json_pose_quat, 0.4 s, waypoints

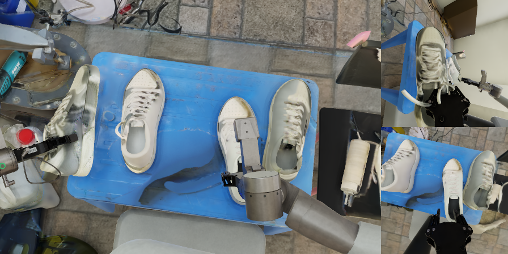R 296 -98 150, 28 13 -95, 21 -98 -7, 42. L 332 308 156, 50 -76 -42, 5 -45 89, 19. Camera 109 -7 1269, 25 3 -97, 12 -99 0
{"right": {"position": [0.296, -0.098, 0.150], "rotation": [0.051, -0.983, -0.098, -0.148], "gripper": 0.042}, "left": {"position": [0.332, 0.308, 0.156], "rotation": [0.498, 0.826, 0.157, 0.211], "gripper": 0.019}}

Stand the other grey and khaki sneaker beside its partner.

{"right": {"position": [0.317, -0.095, 0.082], "rotation": [0.047, -0.983, -0.097, -0.148]}, "left": {"gripper": 0.000}}
